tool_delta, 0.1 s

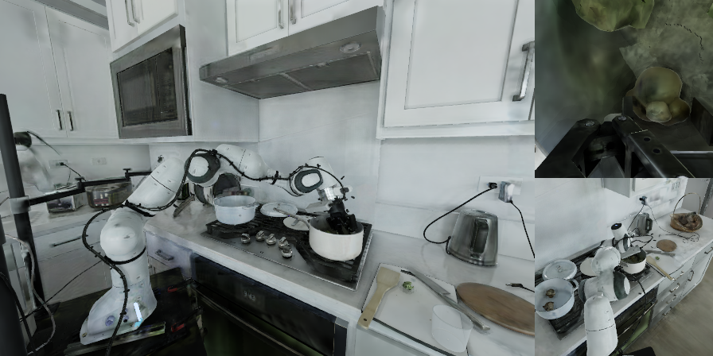R 317 370 739, 33 91 -26, -36 38 85, 50. Camera 459, 0 16 99, 100 1 0

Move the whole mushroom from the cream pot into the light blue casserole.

R497500505496499500501
